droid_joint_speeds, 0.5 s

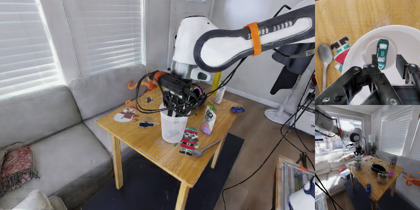R joints -15 2 28 -113 8 118 115, 563 156 97, 4 16 -99, 96 -27 -1, 34. Camera 348 604 468, 46 -71 -53, -83 -55 2

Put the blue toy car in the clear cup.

[-0.02, -0.12, -0.04, 0.31, 0.03, -0.42, 0.01, 0.61]
